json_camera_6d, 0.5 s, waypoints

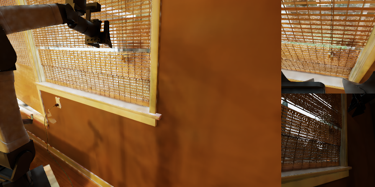R -180 -233 701, 39 -4 92, 91 13 -38, 73. Camera 398, 0 -95 -32
{"arm": {"position": [-0.180, -0.233, 0.701], "rotation": [0.099, -0.991, -0.089, 0.915, 0.126, -0.383], "gripper": 0.073}}

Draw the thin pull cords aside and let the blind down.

{"arm": {"position": [-0.181, -0.230, 0.701], "rotation": [0.109, -0.991, -0.082, 0.912, 0.133, -0.389], "gripper": 0.074}}
